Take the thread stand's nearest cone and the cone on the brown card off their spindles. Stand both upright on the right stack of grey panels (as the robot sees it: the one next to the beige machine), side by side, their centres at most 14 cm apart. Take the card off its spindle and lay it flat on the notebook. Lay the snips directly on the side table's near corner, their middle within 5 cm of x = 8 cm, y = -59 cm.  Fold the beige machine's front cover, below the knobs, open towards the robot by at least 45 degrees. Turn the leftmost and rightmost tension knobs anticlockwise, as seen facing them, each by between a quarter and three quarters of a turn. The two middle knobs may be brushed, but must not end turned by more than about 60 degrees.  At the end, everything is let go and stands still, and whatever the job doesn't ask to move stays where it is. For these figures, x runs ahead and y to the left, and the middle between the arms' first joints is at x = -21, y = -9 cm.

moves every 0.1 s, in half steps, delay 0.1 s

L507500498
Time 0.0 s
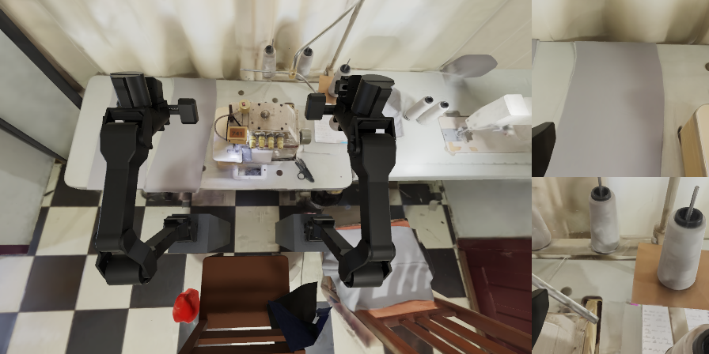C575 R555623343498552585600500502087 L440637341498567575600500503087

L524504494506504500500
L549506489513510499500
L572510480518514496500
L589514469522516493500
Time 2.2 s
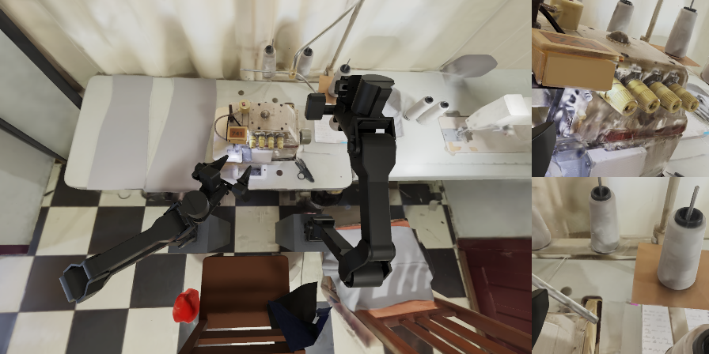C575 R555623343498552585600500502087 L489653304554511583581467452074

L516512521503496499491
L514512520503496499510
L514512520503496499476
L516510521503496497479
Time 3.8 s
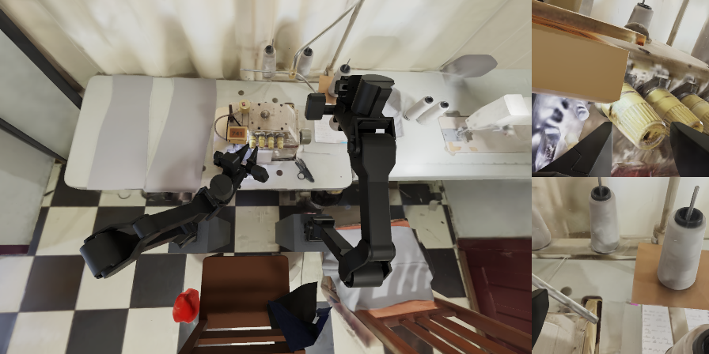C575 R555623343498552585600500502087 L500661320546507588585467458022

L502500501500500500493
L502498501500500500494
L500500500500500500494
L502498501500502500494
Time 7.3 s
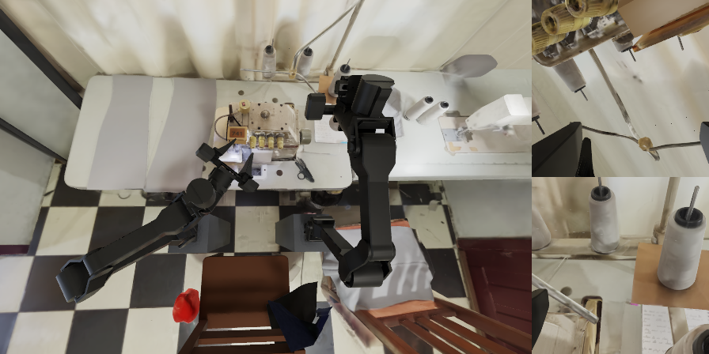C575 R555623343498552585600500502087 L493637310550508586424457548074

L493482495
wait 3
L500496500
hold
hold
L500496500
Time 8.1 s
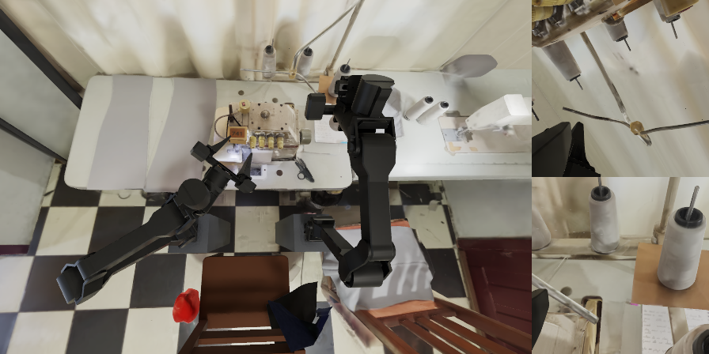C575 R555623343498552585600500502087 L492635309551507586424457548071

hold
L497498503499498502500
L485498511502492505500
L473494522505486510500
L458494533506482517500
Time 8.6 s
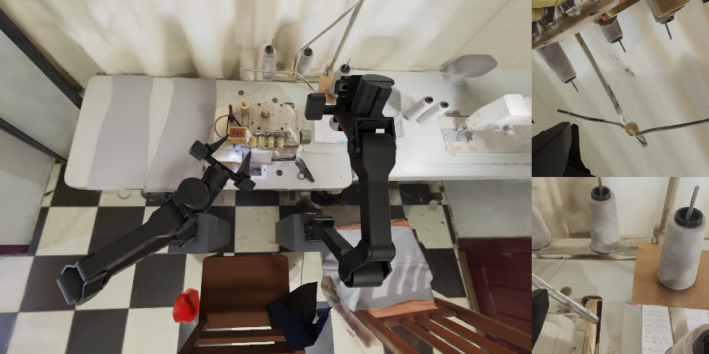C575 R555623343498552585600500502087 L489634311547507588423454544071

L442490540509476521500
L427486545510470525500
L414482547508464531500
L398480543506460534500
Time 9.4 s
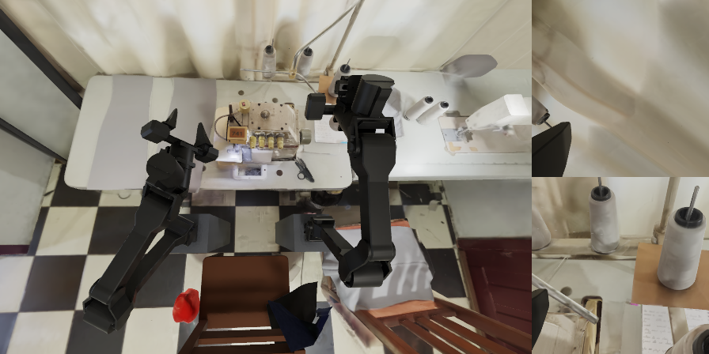C575 R555623343498552585600500502087 L450627327494508600441419503071

L360480497490450543500
L363480483488452544500
L366478469484452543500
L372478458481454538500
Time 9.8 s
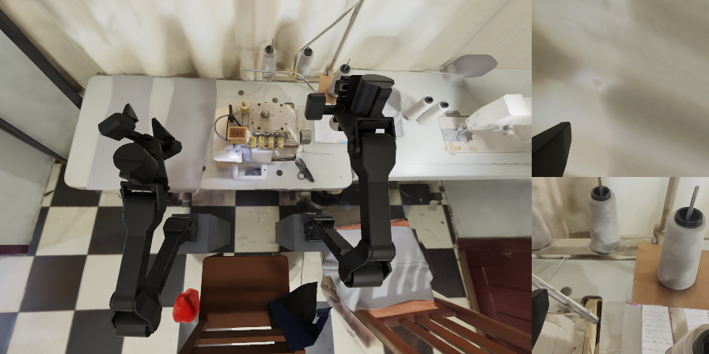C575 R555623343498552585600500502087 L422623324460509591468405495071

L380480449478454535500
L393482443475458531500
L406482439475460527500
L417484437476462523500
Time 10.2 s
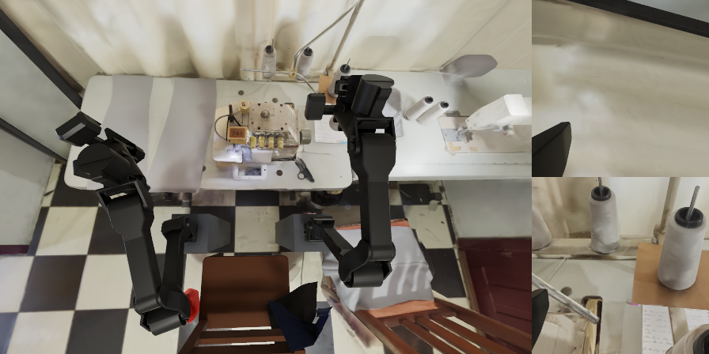C575 R555623343498552585600500502087 L399618312433510573490401505071

L433486440478468519500
L444490445479472516500
L457492454482478513500
L472494466488486508500
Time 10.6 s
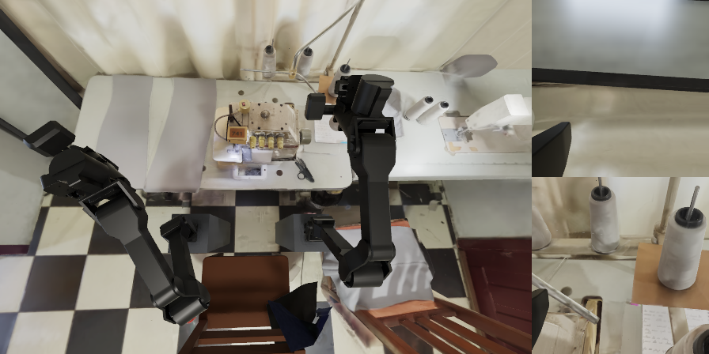C575 R555623343498552585600500502087 L387616301418510557500402518071

L484498481492492504500
L494498493
hold
hold
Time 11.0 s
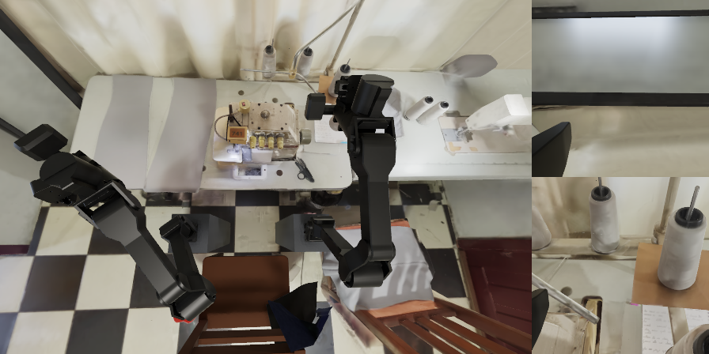C575 R555623343498552585600500502087 L386615299417511554501402521071

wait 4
R519506490496506500500
R556524464482520502500
R585536440471530502500
R571530443476526502500
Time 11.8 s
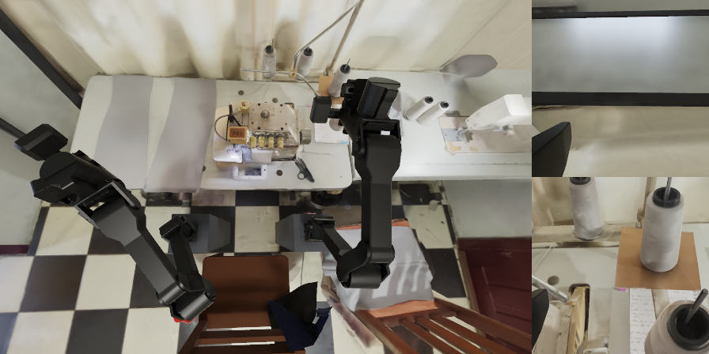C575 R565627337507561579600500491087 L386615299417511554501402521071

R532514471489512502500
R505502493
hold
hold
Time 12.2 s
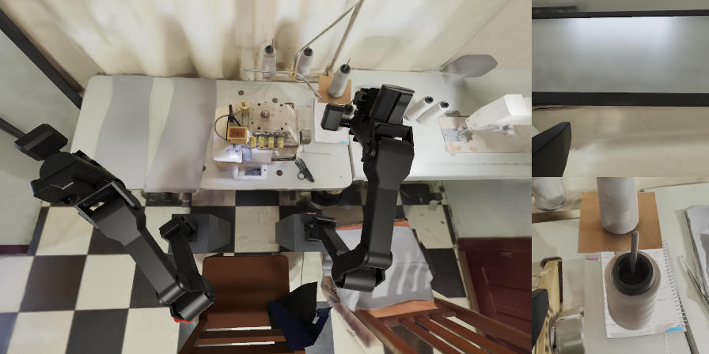C575 R569628333511565575599500486087 L386615299417511554501402521071

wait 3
R501508509
R508534531
R512564554
R513580561
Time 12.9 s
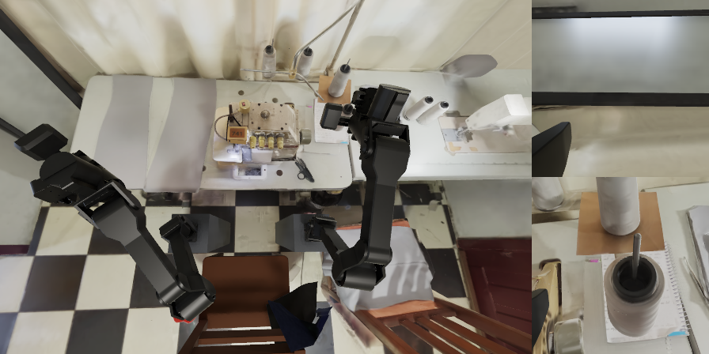C575 R570634338511565575599500485087 L386615299417511554501402521071

R511578551
R507554533501502498500
R503526514
R501506503
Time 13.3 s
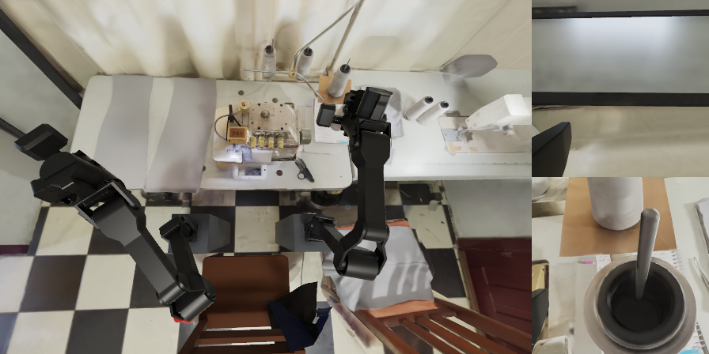C575 R572646345512565575599499485087 L386615299417511554501402521071

hold
hold
hold
hold
R500502500500500500460
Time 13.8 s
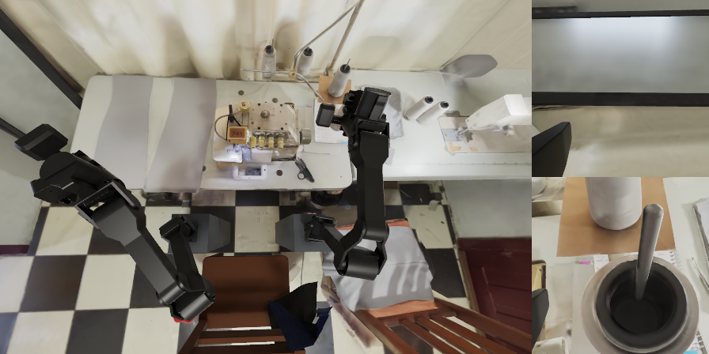C575 R572646345512565575599499485087 L386615299417511554501402521071

R498502499499500502460
R500500500499500502460
R500498500500500500482
R500502500500500500493
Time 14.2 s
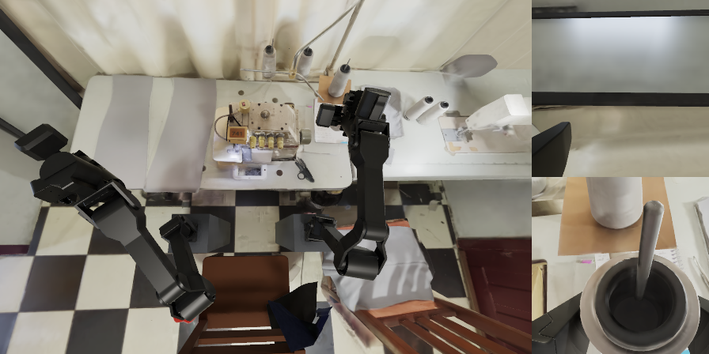C575 R572646345512565575599500485039 L386616299417511554501402521071

R500500500500500500493
R500500500500500500493
R500458500
R499416497
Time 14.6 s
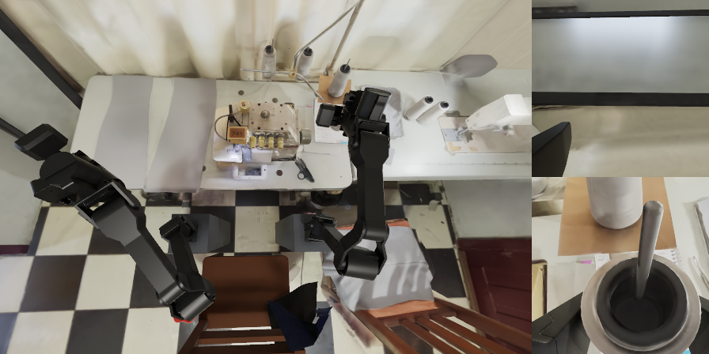C575 R572644345512565575599500485039 L386616299417511554501402521071

R499390497503500499504
R501394498
R501394496
R500394496500500500490
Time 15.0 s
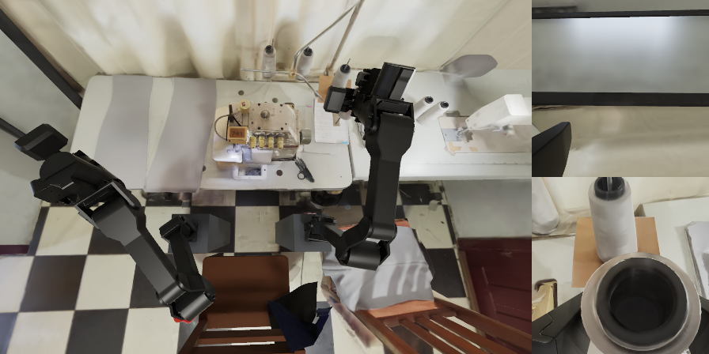C575 R572622345512565575599500485039 L386616299417511554501402521071

R499394497
R499396497499500502504
R501436498
R499478497
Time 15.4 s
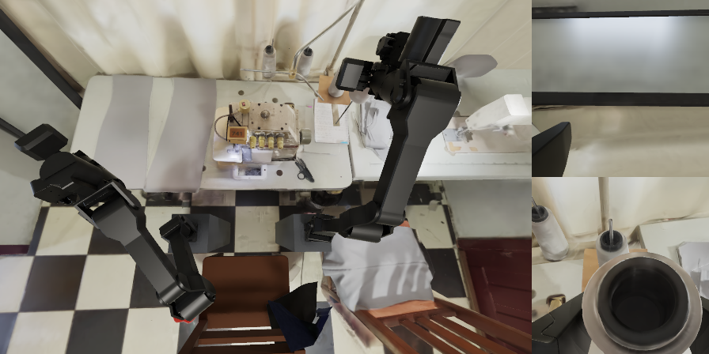C575 R572602344512564576599500485038 L386616299417511554501402521071

hold
hold
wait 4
R485496494503496499500
R446488480507484498500
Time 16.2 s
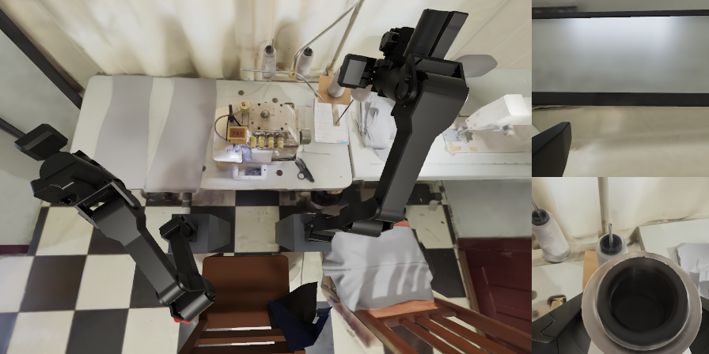C575 R571603345511565575599500486038 L386615299417511554501402521071

R397482455513468499500
R365480428520454499500
R354482400523446500500
R363492382524444505500
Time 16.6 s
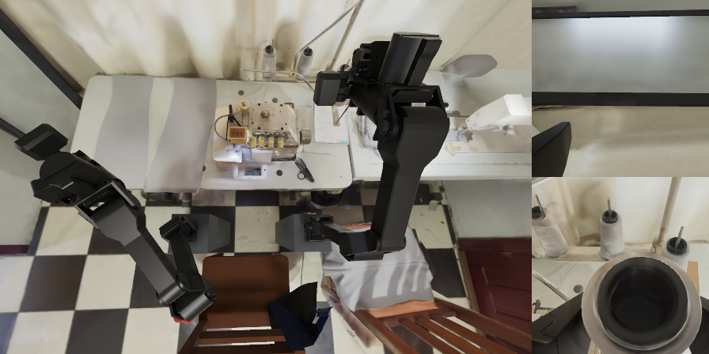C575 R546599331489555583599500514038 L386615299417511554501402521071

R386500378523446507500
R414508387521450508500
R443512408515460506500
R468512443509476504500
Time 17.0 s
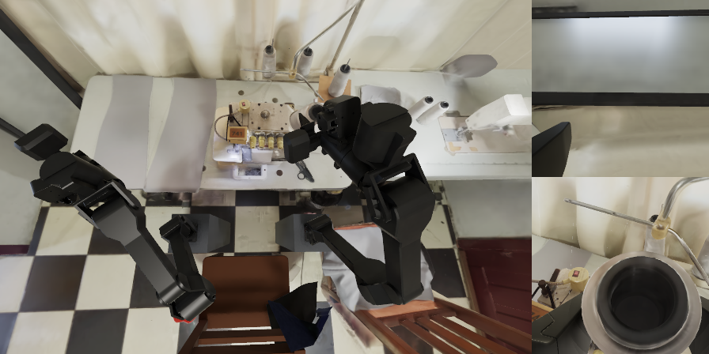C575 R527599309457541581588500547038 L386616299417511554501402521071

R487506478504490501500
R499504497
hold
hold
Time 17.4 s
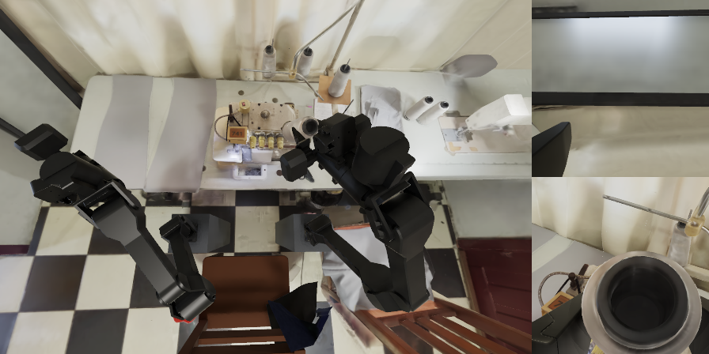C575 R526600306454539580587499550038 L386616299417511554501402521071

hold
R494500504
R484500513498498499500
R470500527496494499500
R455500541496492499500
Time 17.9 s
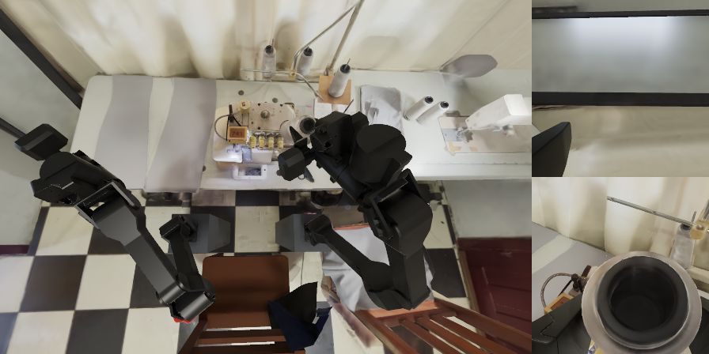C575 R523599308453540579586499551038 L386616299417511554501402521071

R436506551493490497500
R418510559493488497500
R403516566491488496500
R387526568491486496500
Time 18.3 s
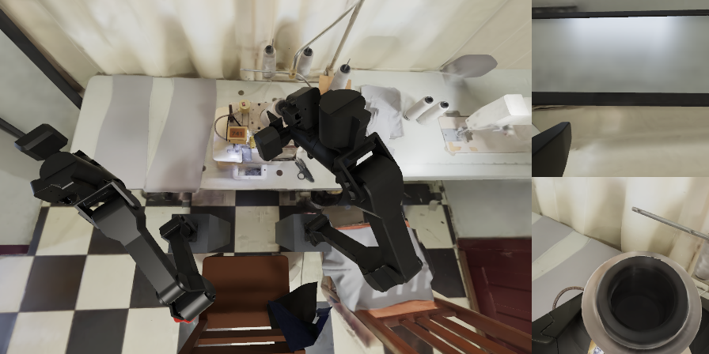C575 R507602320448545572581501558038 L386616299417511554501402521071

R374538568489484494500
R358554564489484494500
R347568554489484494500
R340584544490482492500
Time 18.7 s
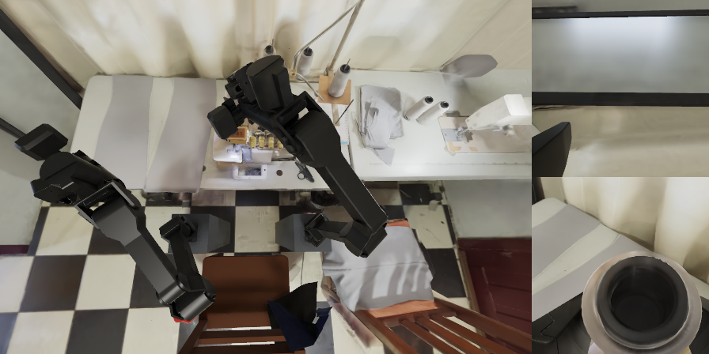C575 R479613332442553562574502567038 L386616299417511554501402521071

R338594533490482492500
R338606520490482492500
R342620505490484492500
R350626490492484493500
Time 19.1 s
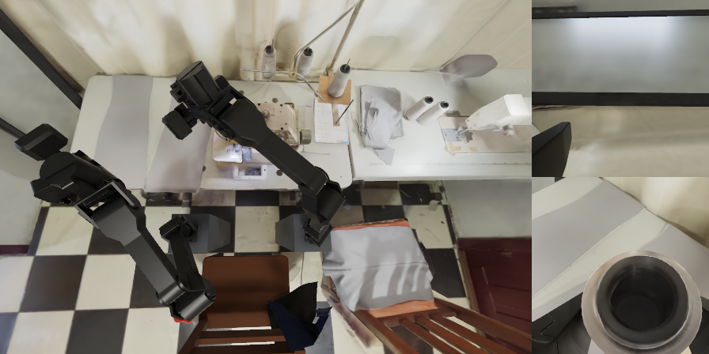C575 R447635336439560551566503575038 L386616299417511554501402521071

R358632479493484491500
R374630472493484491500
R391624465493486491500
R408614461494488493500
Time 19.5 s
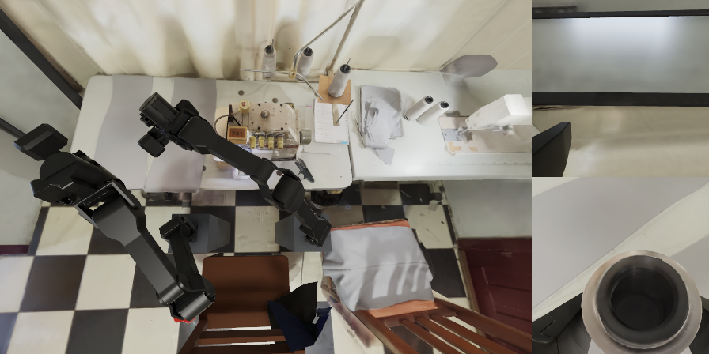C575 R422662331438567541557503582038 L386615299417511554501402521071

R427602462496490494500
R444582466497492497500
R460562474497494497500
R477536487
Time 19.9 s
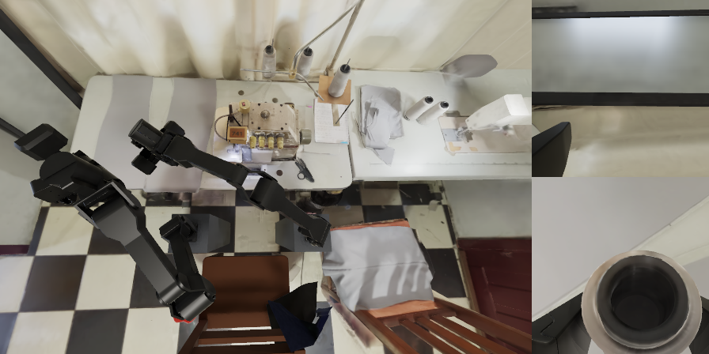C575 R410680324438570535552504585038 L386615299417511554501402521071

R491514496
R500504500
hold
hold
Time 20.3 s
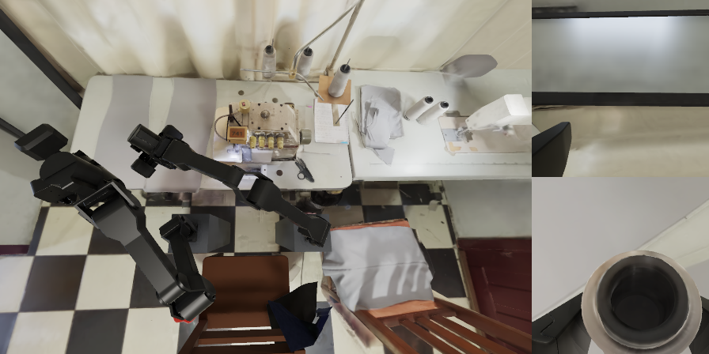C575 R409682323438570535552504585038 L386616299417511554501402521071

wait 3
R500504500
R500510500
R499510502
R500512500
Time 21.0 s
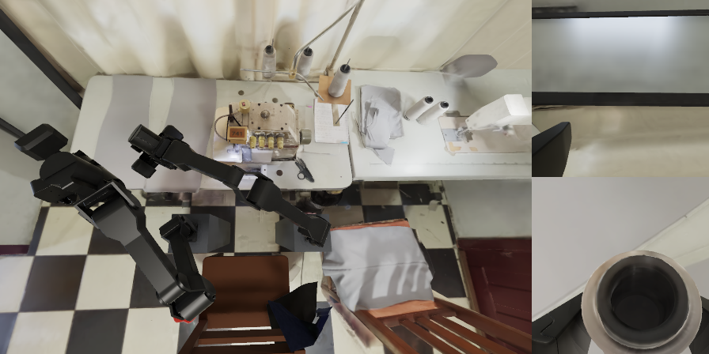C575 R409683323438570535552504585038 L386616299417511554501402521071

R500512500
R500510500
R497506501
R500510500
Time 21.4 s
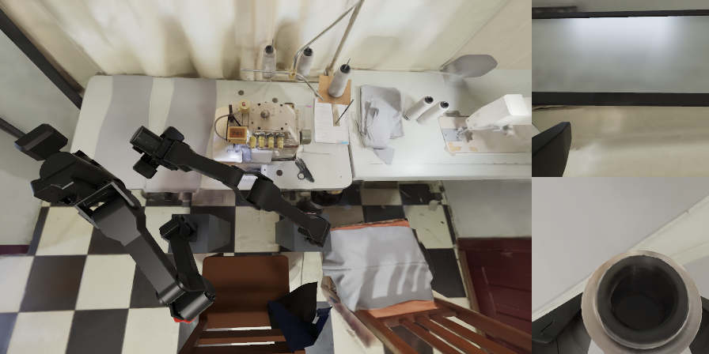C575 R409685323438570535552504585038 L386616299417511554501402521071

R500510500
R500510500
R500500500
R500500500
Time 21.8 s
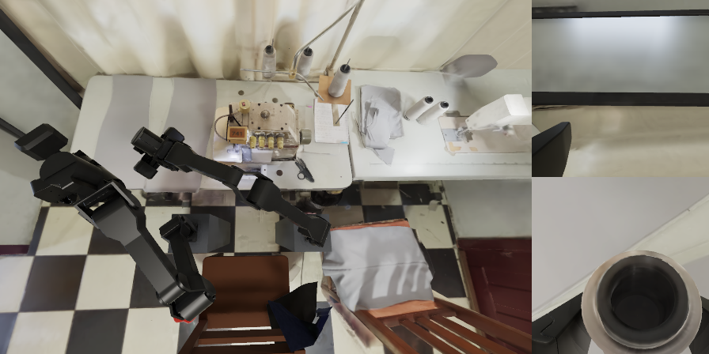C575 R409685323437570535552504585038 L386616299417511554501402521071

hold
hold
R499500502500500500535
R500502500500500500535
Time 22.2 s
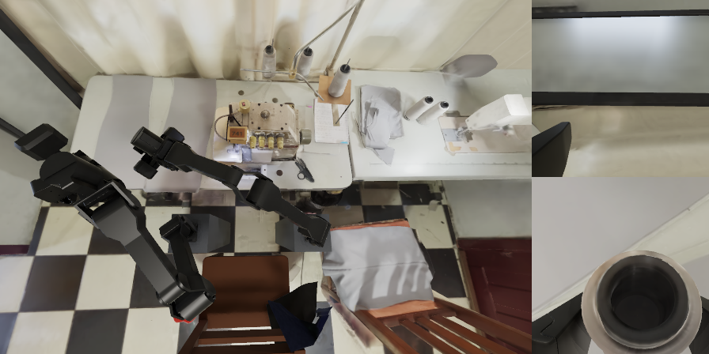C575 R409685323438570535552504585049 L386616299417511554501402521071

R502502501500500500524
hold
hold
hold
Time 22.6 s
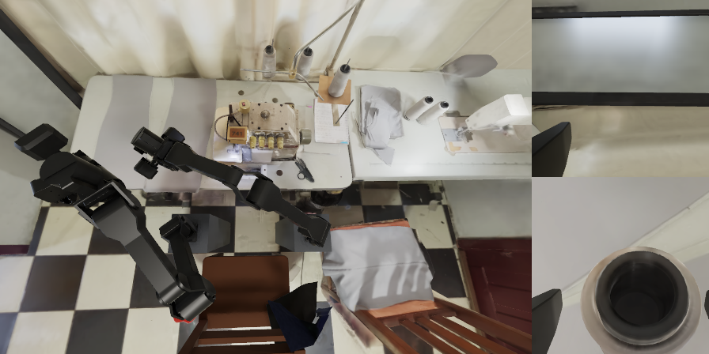C575 R409686323438570535552504585073 L386616299417511554501402521071

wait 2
R524464488
R549430472
R570410468505500504500
R578418474508500507500
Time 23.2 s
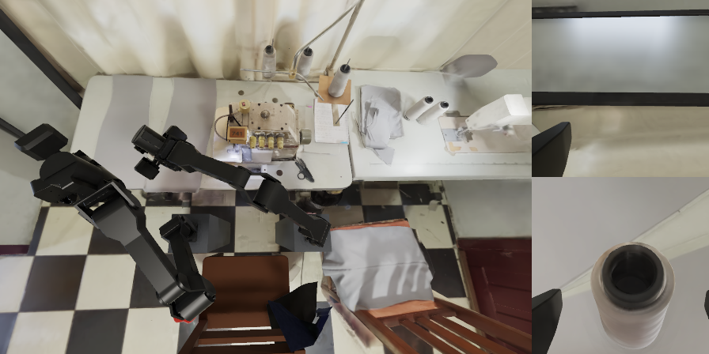C575 R417674319437569535552504585073 L386616299417511554501402521071

R581426477509500510500
R581426477511500511500
R582422475511500511500
R582422475512498509500
